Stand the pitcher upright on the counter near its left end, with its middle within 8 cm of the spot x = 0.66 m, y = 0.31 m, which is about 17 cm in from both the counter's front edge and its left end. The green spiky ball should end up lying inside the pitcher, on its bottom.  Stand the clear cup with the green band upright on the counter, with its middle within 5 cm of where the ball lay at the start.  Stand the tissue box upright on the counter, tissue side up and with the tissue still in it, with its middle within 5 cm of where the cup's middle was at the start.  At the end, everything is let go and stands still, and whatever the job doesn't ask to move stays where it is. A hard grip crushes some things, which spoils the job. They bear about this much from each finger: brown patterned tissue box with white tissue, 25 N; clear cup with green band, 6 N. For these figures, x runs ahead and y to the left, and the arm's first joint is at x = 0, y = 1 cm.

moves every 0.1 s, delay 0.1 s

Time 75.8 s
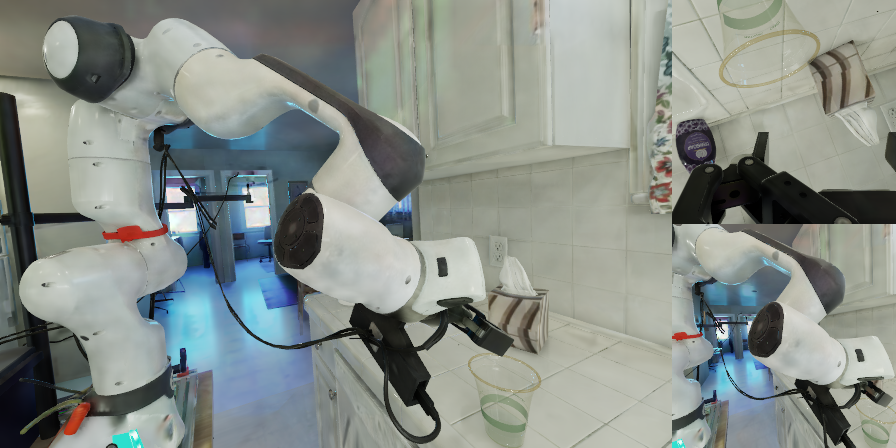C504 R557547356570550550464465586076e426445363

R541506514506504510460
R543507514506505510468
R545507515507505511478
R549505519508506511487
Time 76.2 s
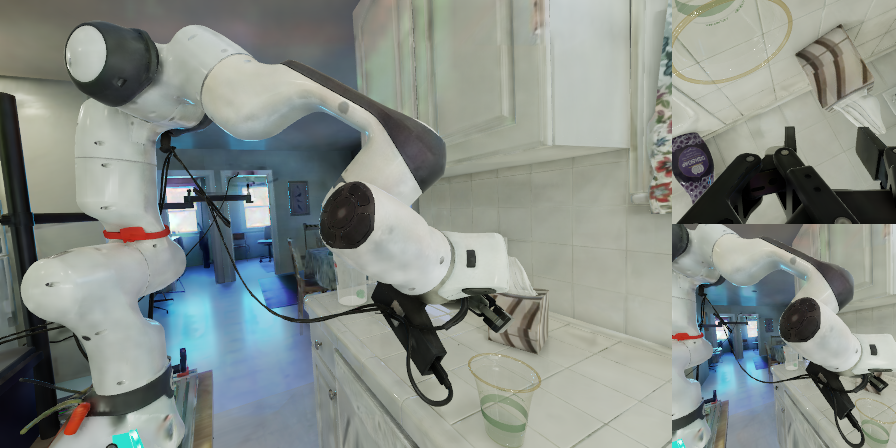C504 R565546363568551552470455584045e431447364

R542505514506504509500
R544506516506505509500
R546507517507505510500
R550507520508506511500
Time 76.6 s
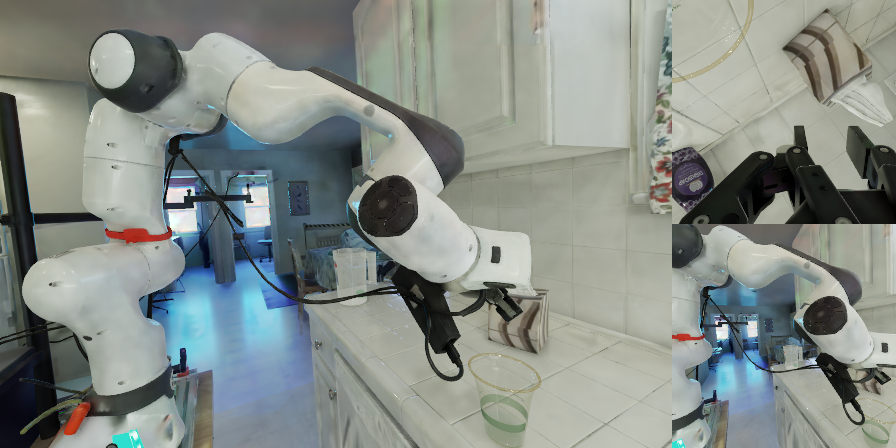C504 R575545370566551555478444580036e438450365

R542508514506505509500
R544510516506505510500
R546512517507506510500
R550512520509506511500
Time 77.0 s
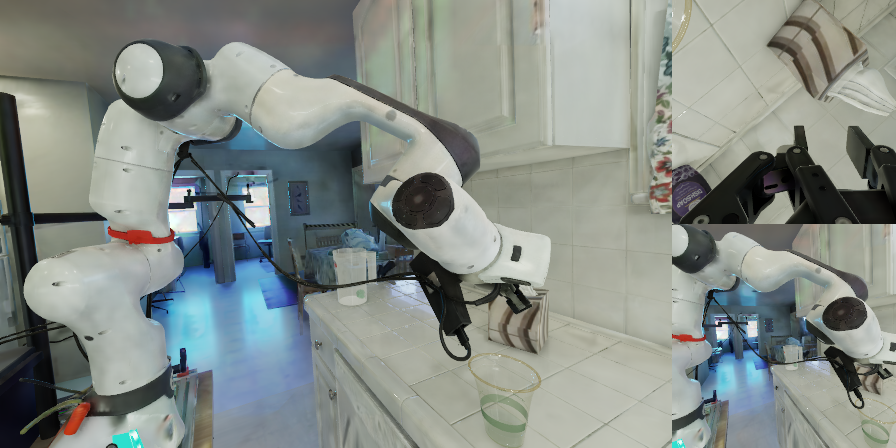C504 R584545377564552557487435575036e445454366

R553515523510507512500
R555518524511507512500
R554520522510507512500
R555522522511507512464
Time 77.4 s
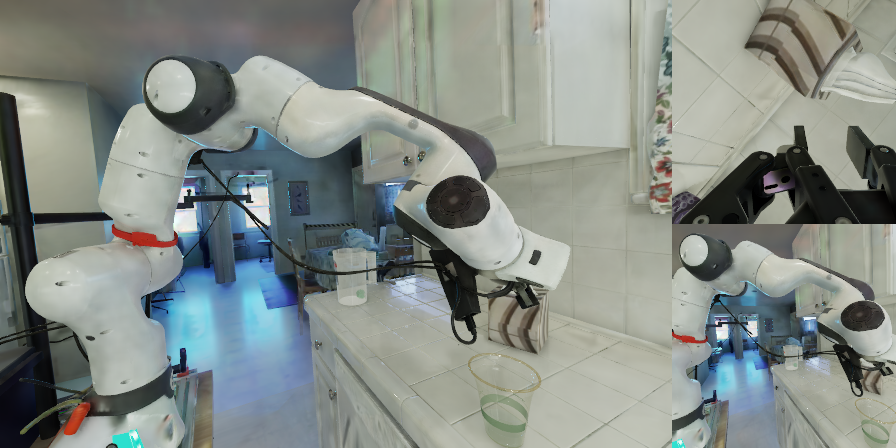C504 R595546386562551560498425566036e453459367

R555524522511508512464
R553525521511507512466
R553527522511507512475
R552527522511507512484
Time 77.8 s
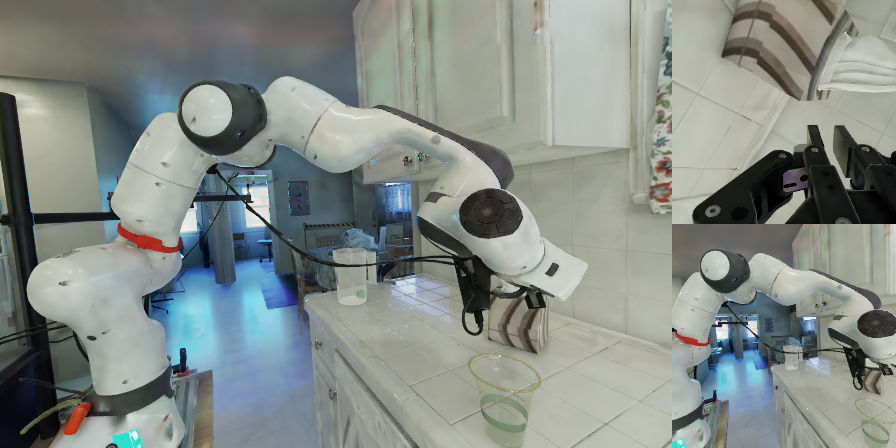C504 R606551393560551562511418556007e462468369

R550526521511507511493
R540522515508505508500
R536520512507505507500
R532518509506504506500
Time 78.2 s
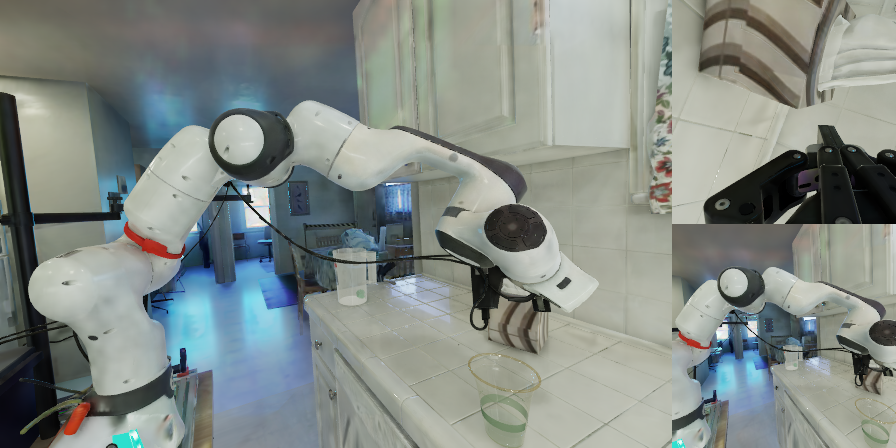C504 R615555399559549564522414546000e470477371

R530516509506504506500
R527515508505503506500
R524515507504502505500
R521514506503502504500
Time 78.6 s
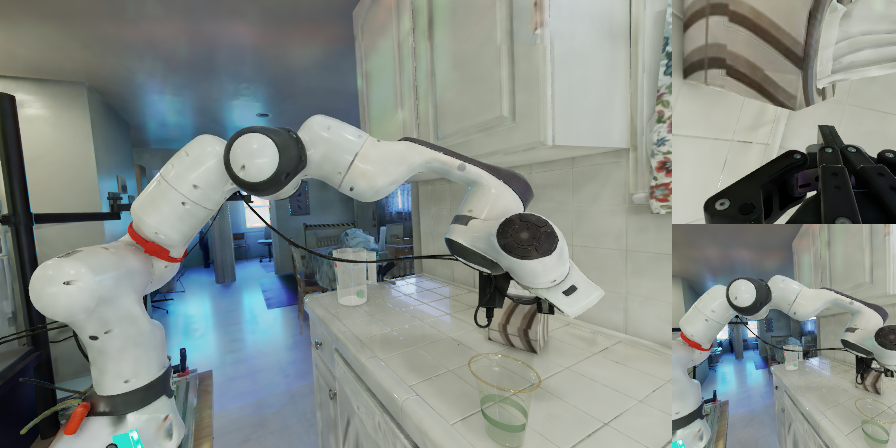C504 R620557402559549565527413540000e473482372

R519514505503501504500
R518513505503501504500
R517513505503501504500
R516513504502501503500
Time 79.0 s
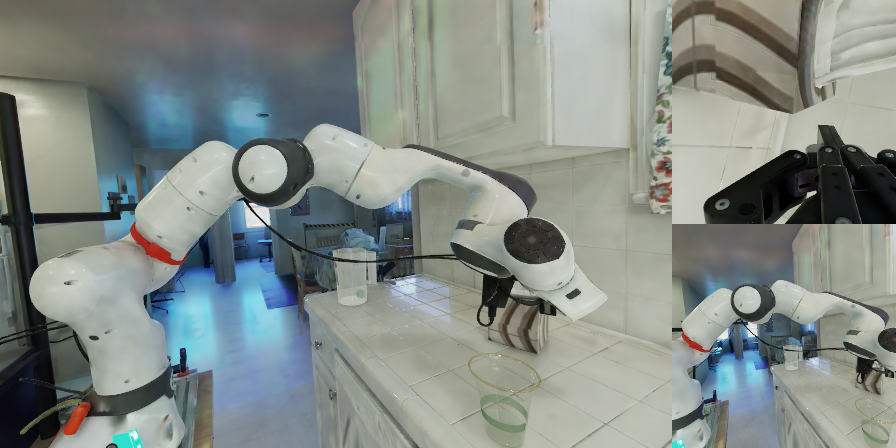C504 R623558404558548566530412537000e476486372

R513512502
R511511501
R509510499
R508509499
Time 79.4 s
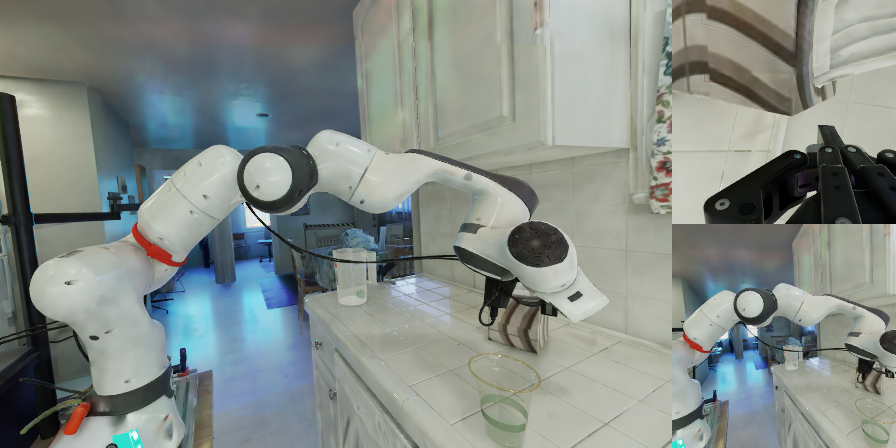C504 R624559405559547566531412536000e477489372

R507509499
R507509499
R507508499
R506505499
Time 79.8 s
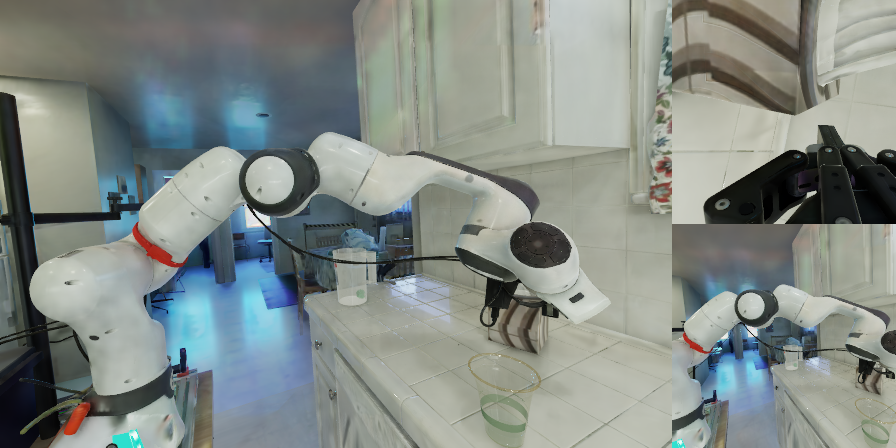C504 R625561405558548566532412536000e477490372

R504502499
R502499498
R500497498
R499497499
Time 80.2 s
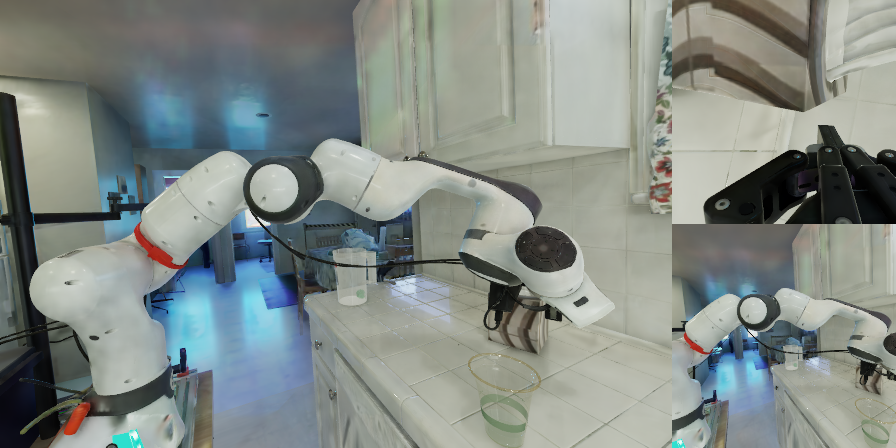C504 R627562405558548566532412536000e478493372

R498498499
R498499500
R497500500
R497500500
R497500500
R497500500
R497500500
R504511506
R510523512
R515531518
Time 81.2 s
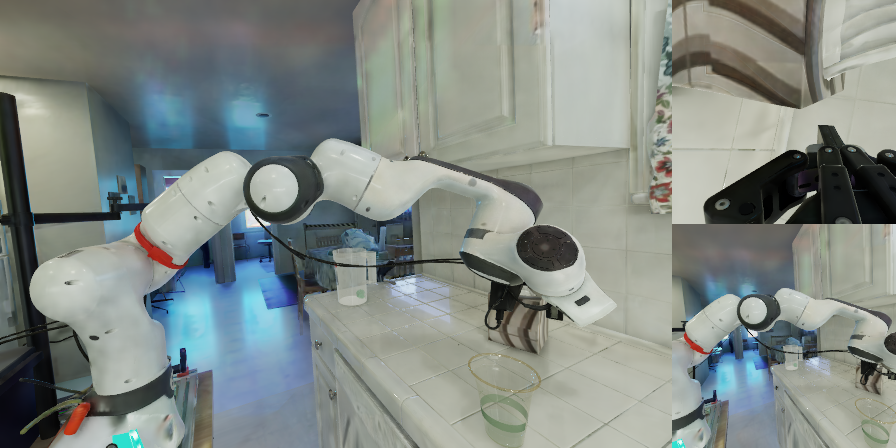C504 R627563405558548566532413536000e479495373

R521535522500501500500
R520529523
R517521522500504498500
R510511523499501498500
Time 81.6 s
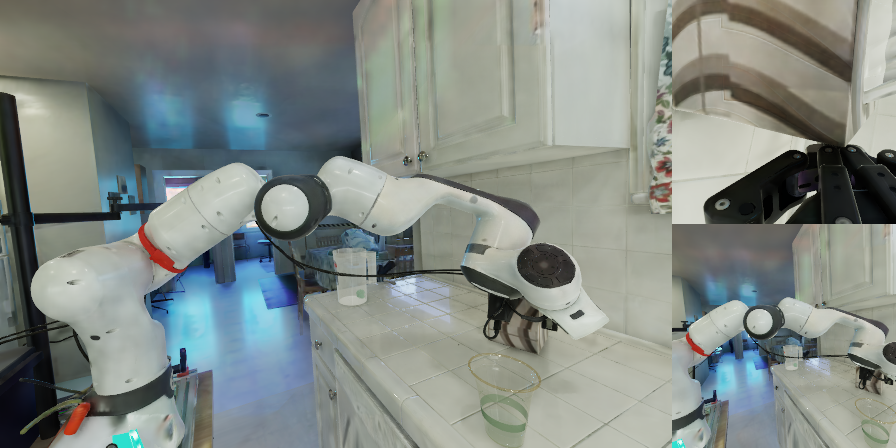C504 R628572412556549567534413536000e481501375

R504503525500498498500
R500499528500494498500
R496499529500491498500
R491500532500487498500
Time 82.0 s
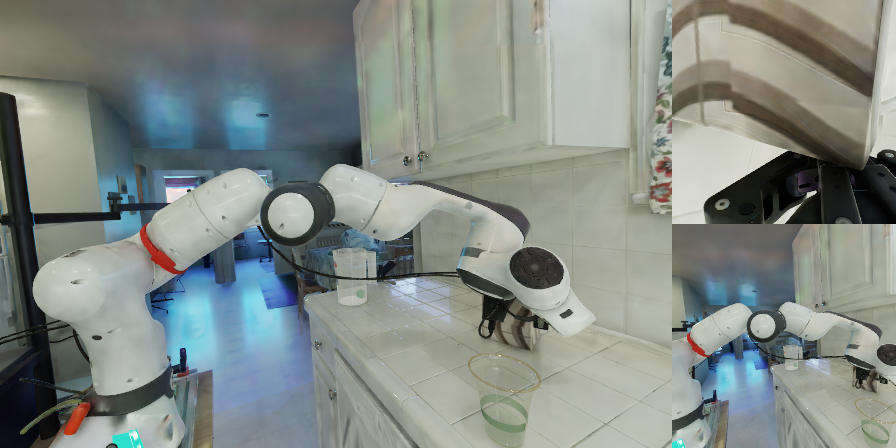C504 R627572419553550569531413538000e481503377

R487501535501485498500
R484502537501483498500
R482502538500482497500
R479502538500481497500
